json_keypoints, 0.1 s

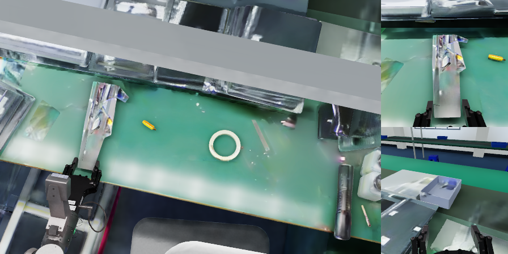R 471 -339 290, 94 26 -22, 26 -96 0, 70. L 292 308 28, 91 -8 -41, -9 -100 0, 47. Camera 101 33 1089, 28 2 -96, 8 -100 0
{"right": {"points": [358.3, -369.8, 316.7, 459.2, -295.3, 290.0, 483.0, -382.3, 289.9]}, "left": {"points": [183.6, 318.1, 77.1, 289.4, 274.7, 27.7, 295.4, 341.7, 27.4]}}

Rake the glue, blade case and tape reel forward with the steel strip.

{"left": {"points": [209.7, 339.4, 77.4, 318.6, 322.0, 28.7, 319.9, 345.2, 28.8]}}
